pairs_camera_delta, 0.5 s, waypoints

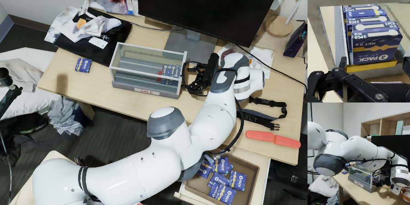R 140 -110 1211, -81 -7 58, 35 -85 39, 88. Camera 1122, 0 -43 -90

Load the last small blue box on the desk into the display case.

position x=+59 y=+24 z=-95 rotation rx=+4.1 ry=+3.1 rz=-11.4 grip=-1
